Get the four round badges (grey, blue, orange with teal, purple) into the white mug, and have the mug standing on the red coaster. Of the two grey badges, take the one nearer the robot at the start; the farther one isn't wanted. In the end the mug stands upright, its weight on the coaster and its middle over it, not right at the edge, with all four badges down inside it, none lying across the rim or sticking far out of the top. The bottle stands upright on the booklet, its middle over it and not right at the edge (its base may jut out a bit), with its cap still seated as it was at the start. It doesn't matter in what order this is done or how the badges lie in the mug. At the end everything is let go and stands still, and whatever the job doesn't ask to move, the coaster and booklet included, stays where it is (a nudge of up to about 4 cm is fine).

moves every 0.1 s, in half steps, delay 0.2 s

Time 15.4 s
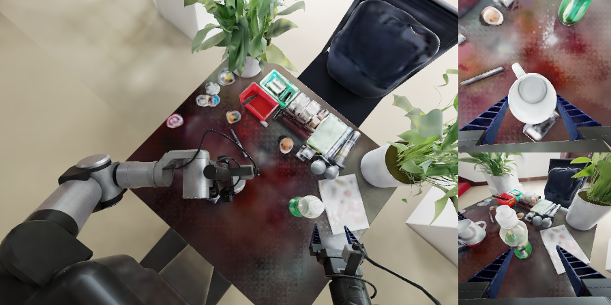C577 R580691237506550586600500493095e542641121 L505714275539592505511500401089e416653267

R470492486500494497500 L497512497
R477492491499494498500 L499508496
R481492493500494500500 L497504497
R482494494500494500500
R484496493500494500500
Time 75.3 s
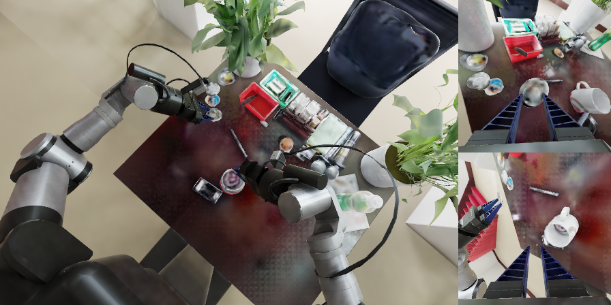C577 R505687280450576541550564442024e556628191 L485700333570571508535475410043e397638278

R509472513506504516500 L522464452492518491490
R506468513508502519500 L525458447492520491490
R509472513506504519500 L522462452493518492490
R506474513504504517500 L524462451493520492490
R504470517506504519500 L525462447491520492490
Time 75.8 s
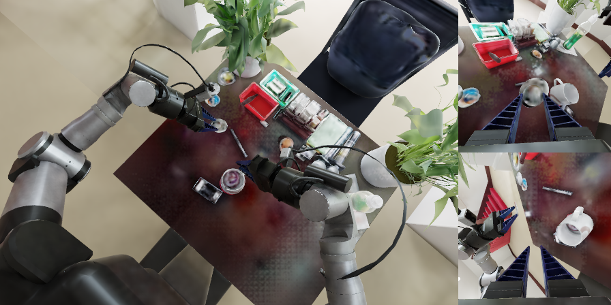C577 R507678284439564547536575445024e556630189 L491691319575566490518466408043e397637279

R506472516506504519500 L524462451492518491490
R500478518506504519500 L524464448492520491490
R493482522507504520500 L525462447491520492490
R490484522506504519500 L525462449492518491490
R486500520502502509500 L524464448491522489490e530508504
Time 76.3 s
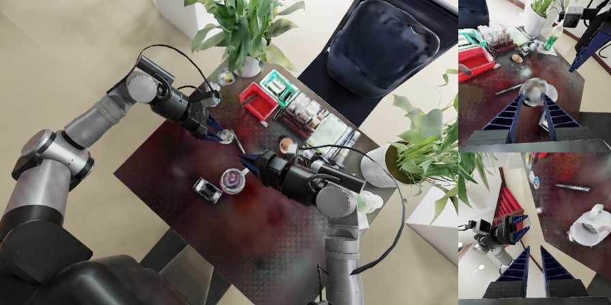C577 R508671288431550552521583449024e554631190 L496681306576559472499459409043e399637280

R476514521 L524464445488528489490
R476516518 L516476470493516492490
R482514513 L505494493
R488510510
R489508509
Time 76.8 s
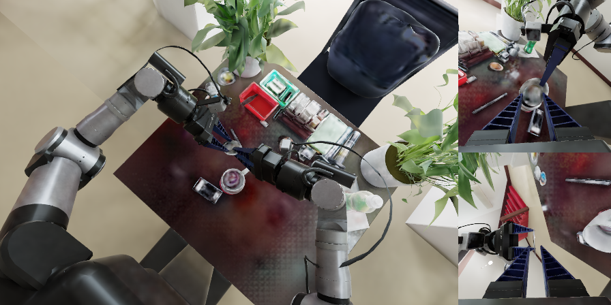C577 R504671293428545554516585450024e550633194 L501673296574551456481454414043e405637282

R494506505501500502476
R497504503500500500476
R498502501500500500489
hold
hold
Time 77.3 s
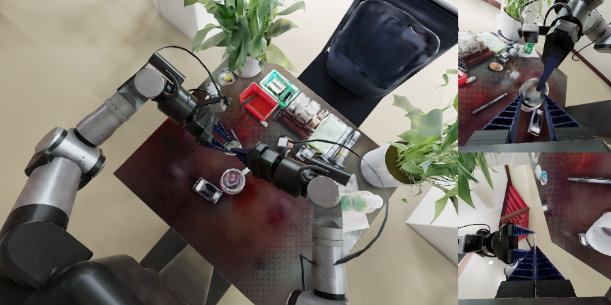C577 R502672295428544554515585450003e548634196 L501673296574551456481454414043e405637282

hold
L500500500498500501514
L500500500498500501511
R508496493 L480490517501494502507
R516490488 L459482535504490505500
R520494480498500494498 L461504552507482508500
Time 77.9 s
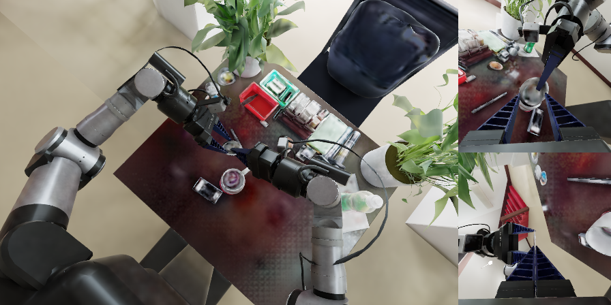C577 R502672294428545554516585450003e549633195 L500673296574551457482453414053e404637281

R517502477495498488498 L472526556507478508500
R511504480495498488498 L479532547505482509500
R506514479495498485498 L484536548505480509500
R502524477496496483498 L487544553508478509500
R499524477495496485498 L487542546505482509500
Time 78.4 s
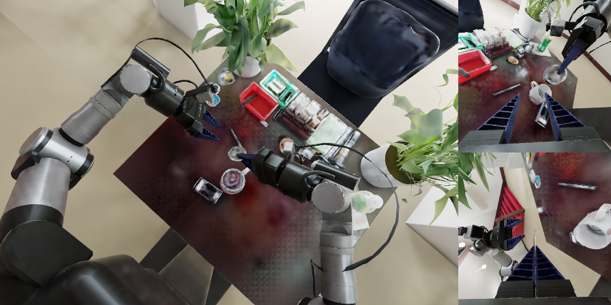C577 R506673290432552552522582448003e552632192 L493677308576558471498457410053e399635281

R499526480494498487498 L488540544504482507500
R496530480495498485498e502506490 L489546552507478508500
R494526481495496485498e501506492 L490544543505480509500
R494524481494496487498 L488544542505480509500
R494528481494498484498 L489546549507480508500
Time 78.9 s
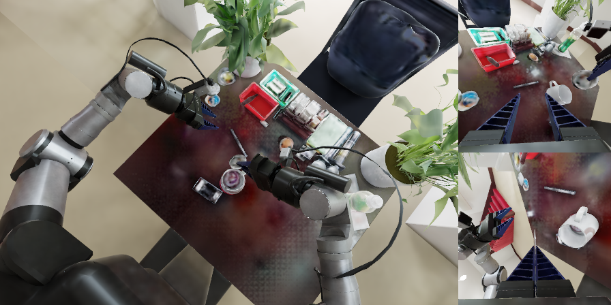C577 R507681285439563547535575445003e554632189 L490688321576564489518463409053e398637280

R496528483495498485498 L488542542505482509500
R494524484497496487498 L488542544505480509500
R497524484495496485498 L492540552507480508500
R497520484495498485498 L491540545504482507500
R497516487495498485498 L494538545507480508500
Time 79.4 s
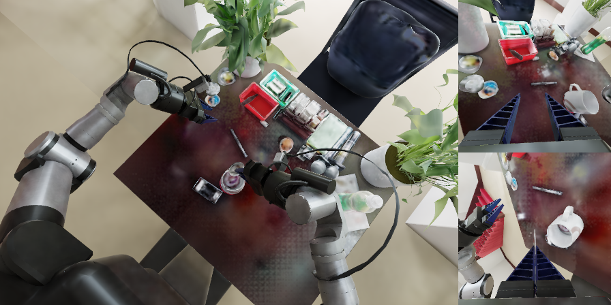C577 R506688280447573543546567442003e555631189 L487699334571570506537471412053e400638279

R497516490494496484498 L492544552508478509500
R497514490495496485498 L492540543505482506500
R494512490495496485498 L491538545505482506500
R497512490494496484498 L489542549505478509500
R495508494494496487498 L494536542505482509500
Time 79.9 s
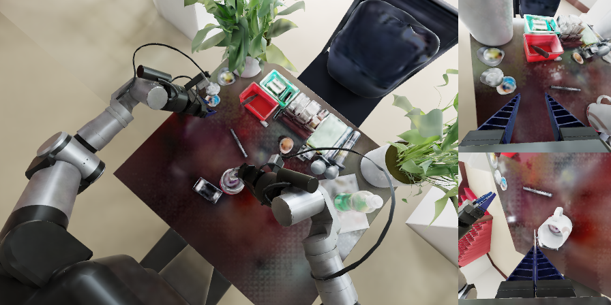C577 R506693277457582538556557440003e555629191 L484710346563574522554479418053e405640279

R496510493494498487498 L496530535507482508500
R496510493495498485498 L496526532507480508500
R495506494495496485498 L498522525505484506500
R495502497496498493498 L502510514503490503500
R497504497498498491498 L500508513504488505500
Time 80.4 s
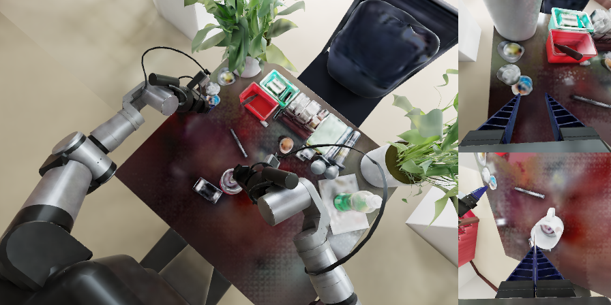C577 R506696275468589533564546439003e554627194 L482719356552577537569487429053e412642279

R499508493495498488498 L500510516507484508500
R495504494495496488498 L508508512505486506500
R497502497498498491498 L508504509503490503500
R497502497498498491498 L505502509503490503500
R496504495496498493498 L502504509504490505500
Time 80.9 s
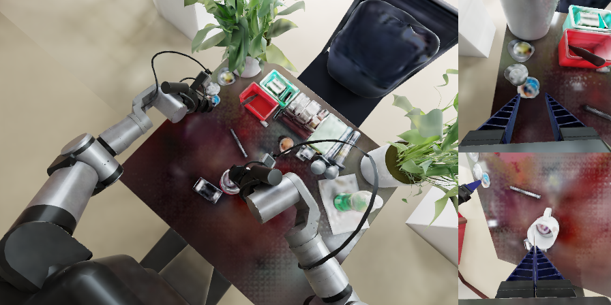C577 R506697274476592530569538438003e552625198 L482722359543578546578494438053e416643278

R495504497496498493498 L507504508504490505500e523512490
R500506497497498490498 L507506508504488505500e526512491
R500504497497498490498 L507504508503488503500
L502500506503494503500
hold
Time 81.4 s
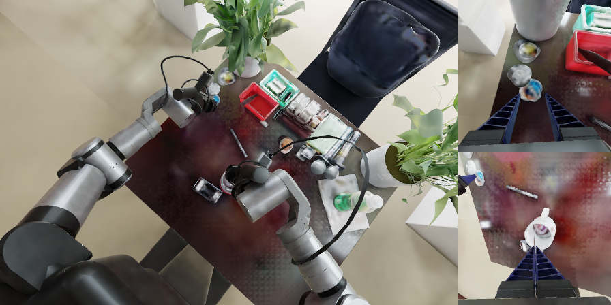C577 R505698274483595527573531439003e550624201 L482724361535578552584499446053e420645277

hold
hold
hold
R497518503500500500509 L503512500
R492536507 L504524499
R488548508 L502530499
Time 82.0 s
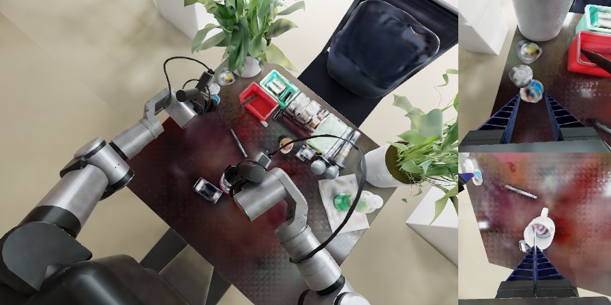C577 R505699274484595526573529439003e549624202 L482724362533578554585500447053e422646277

R488552510 L500528500
R489550509 L498520501
R491544508 L497514500
R494534508 L498508501
R494528505 L501506502
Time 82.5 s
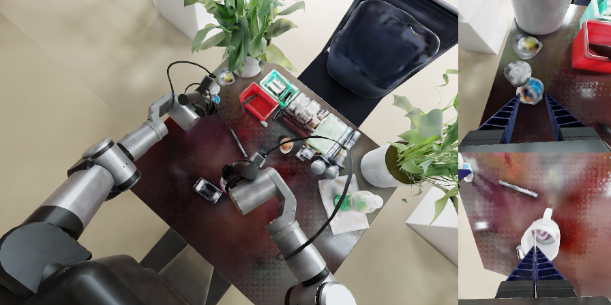C577 R503710276484595526573529439003e544629204 L483730361533578554585500447053e426646276

R495524504 L501506502
R495520504 L500504500
R497516503
R497510500 L500502500
R496510501 L500504500
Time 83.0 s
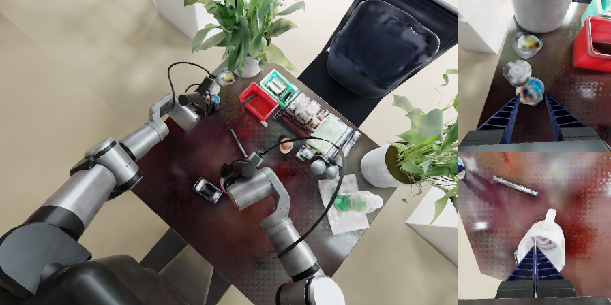C577 R501717278484595526573529439003e540631205 L483732362533578554585500447053e428645277

R495510504 L500504500
R497512503
R498512501 L501502502
R497508500e500494506
R497504500e502492506
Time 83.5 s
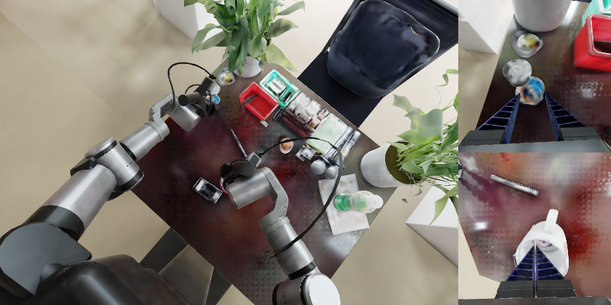C577 R501719278484595526573529439003e539632205 L483732362533578554585500447053e428645277

hold
hold
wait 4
L500502500
L500504500
R500500500500500500514 L499504498499500498475
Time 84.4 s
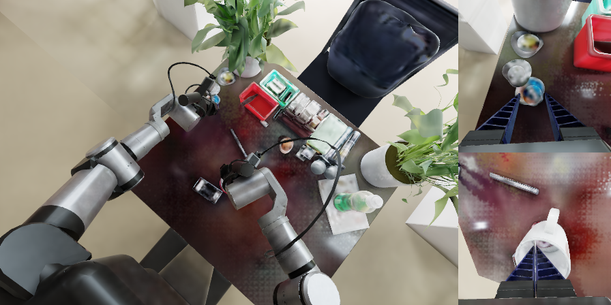C577 R500720278484595526574529439003e538631206 L483732362533578554585500447053e429645277

R500500500500500500507 L499502498499500498475
L494502500500498500486
L494502500500498500489
L494502500498500501489
L497502500498500501489
